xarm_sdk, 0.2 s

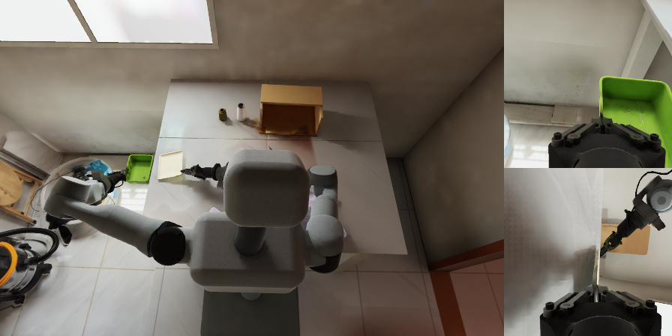R 431 328 32, 18 93 -31, -4 32 95, 6. L 477 627 -51, 74 -9 -66, 0 -99 14, 2. Camera -189 -18 1244, 47 1 -88, 2 -100 0
right.set_servo_cartesian([430.8, 327.8, 31.8, 108.0, 5.6, 171.0])
right.set_gripper_position(61)
left.set_servo_cartesian([477.2, 626.7, -50.8, 168.4, -47.4, 8.4])
left.set_gripper_position(23)

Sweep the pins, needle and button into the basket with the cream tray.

right.set_gripper_position(0)
left.set_servo_cartesian([487.3, 623.5, -34.6, 167.8, -47.2, 8.5])
left.set_gripper_position(0)
